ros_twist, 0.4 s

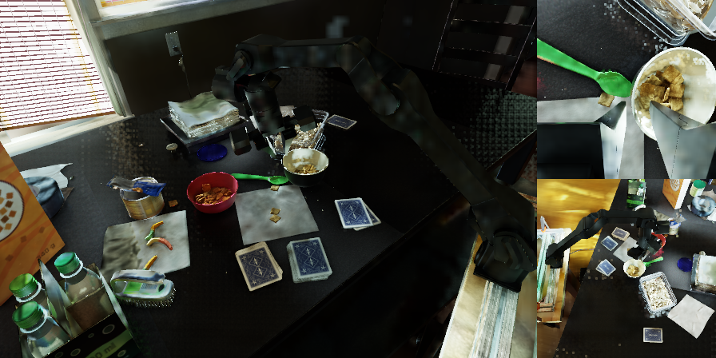R 463 -21 98, -4 -27 -96, -67 -71 23, 21. Camera 96 477 503, 50 -61 -61, -80 -60 -6

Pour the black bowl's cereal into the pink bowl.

twist: {linear: {x: -0.008, y: -0.012, z: -0.093}, angular: {x: 0.01, y: 0.03, z: 0.00}}
gripper: {position: 0.020}
